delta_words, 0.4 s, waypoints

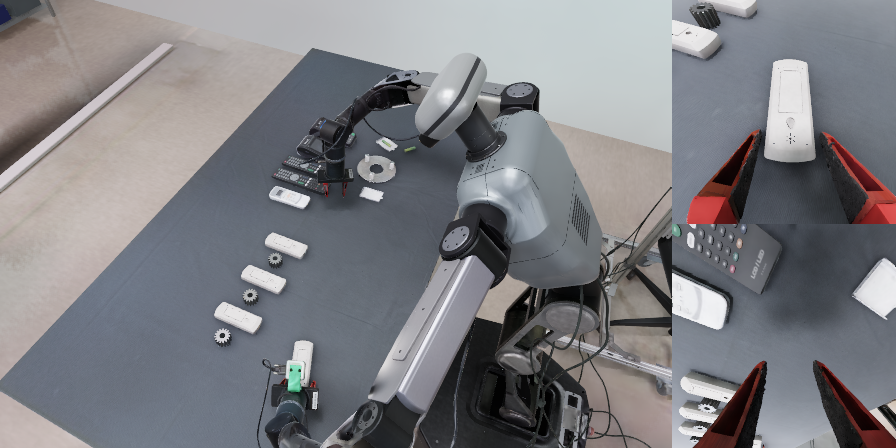R 1 1083 1037, 1 100 -9, 100 -1 8, 44. L -87 1152 453, 6 68 73, 100 0 -8, 65. Camera 1167, 0 76 64, 100 0 0

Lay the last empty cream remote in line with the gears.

R right 0 open 1 L left 1 near 1 tipaway 0 close 40
